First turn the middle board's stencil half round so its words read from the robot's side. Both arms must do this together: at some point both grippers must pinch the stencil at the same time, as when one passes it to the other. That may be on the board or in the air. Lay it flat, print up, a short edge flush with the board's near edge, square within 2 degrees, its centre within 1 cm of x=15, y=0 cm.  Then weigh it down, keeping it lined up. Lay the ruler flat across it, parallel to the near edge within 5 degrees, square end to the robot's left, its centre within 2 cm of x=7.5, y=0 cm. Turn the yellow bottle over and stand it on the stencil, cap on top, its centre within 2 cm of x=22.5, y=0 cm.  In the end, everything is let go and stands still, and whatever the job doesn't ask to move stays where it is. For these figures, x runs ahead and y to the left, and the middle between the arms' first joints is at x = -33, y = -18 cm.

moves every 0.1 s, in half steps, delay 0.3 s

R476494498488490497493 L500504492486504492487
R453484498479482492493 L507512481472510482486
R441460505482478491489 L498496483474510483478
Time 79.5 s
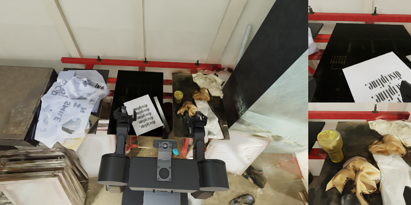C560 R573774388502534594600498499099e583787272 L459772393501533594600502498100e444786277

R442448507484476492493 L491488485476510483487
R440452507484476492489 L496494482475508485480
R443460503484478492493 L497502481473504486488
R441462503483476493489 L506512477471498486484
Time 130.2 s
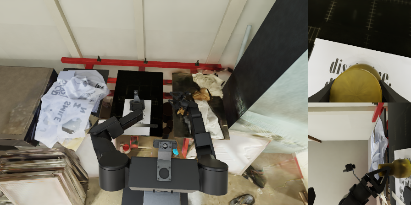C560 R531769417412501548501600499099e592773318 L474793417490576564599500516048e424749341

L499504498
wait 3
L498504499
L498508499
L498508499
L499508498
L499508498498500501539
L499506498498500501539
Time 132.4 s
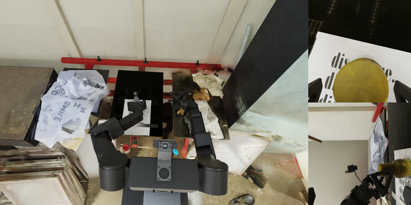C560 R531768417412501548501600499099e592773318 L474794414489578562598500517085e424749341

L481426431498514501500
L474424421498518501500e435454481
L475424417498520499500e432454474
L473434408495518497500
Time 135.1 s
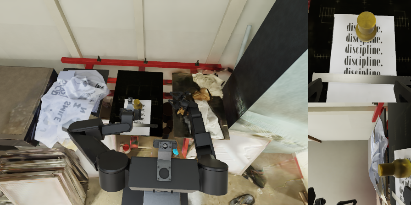C560 R531768417412501548501600499099e592773318 L469765382501581558600500498085e403728337

hold
hold
hold
hold
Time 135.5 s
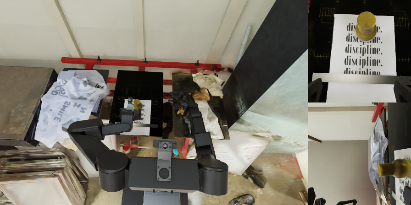C560 R531768417412501548501600499099e592773318 L469765382501581558600500498085e403728337

done
